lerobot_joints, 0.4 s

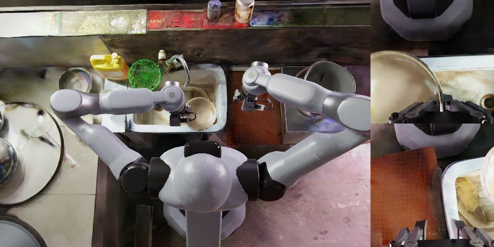R joints -96 -51 62 125 14 20 -52, 331 -158 228, 2 9 -100, 17 98 10, 37. L joints 143 41 -105 -130 6 -8 74, 290 92 163, 2 -7 -100, 1 100 -7, 4. Camera -28 -6 1487, 21 7 -98, 1 -100 -6
{"right_j1.pos": -95.6, "right_j2.pos": -51.1, "right_j3.pos": 62.4, "right_j4.pos": 124.9, "right_j5.pos": 14.3, "right_j6.pos": 19.8, "right_j7.pos": -52.5, "right_grip.pos": 41, "left_j1.pos": 143.0, "left_j2.pos": 41.5, "left_j3.pos": -104.5, "left_j4.pos": -129.8, "left_j5.pos": 6.2, "left_j6.pos": -8.5, "left_j7.pos": 73.5, "left_grip.pos": 5}

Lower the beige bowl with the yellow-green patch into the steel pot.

{"right_j1.pos": -95.7, "right_j2.pos": -51.1, "right_j3.pos": 62.5, "right_j4.pos": 124.8, "right_j5.pos": 14.3, "right_j6.pos": 19.8, "right_j7.pos": -52.6, "right_grip.pos": 40, "left_j1.pos": 140.0, "left_j2.pos": 62.1, "left_j3.pos": -103.0, "left_j4.pos": -114.7, "left_j5.pos": 3.2, "left_j6.pos": -17.2, "left_j7.pos": 69.9, "left_grip.pos": 0}
